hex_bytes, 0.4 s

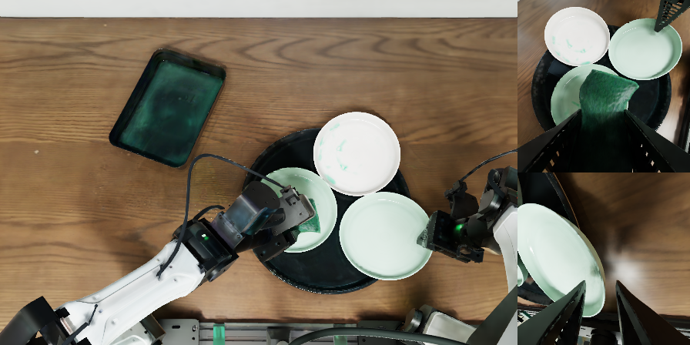R 331 847 150, -23 97 2, 93 22 -30, 39. L 47 795 182, 59 74 31, 47 0 -89, 52. Camera 905, -1 94 33, 100 1 0

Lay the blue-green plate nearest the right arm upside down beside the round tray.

80380B7FC8067F87F69488008008008008008007DA
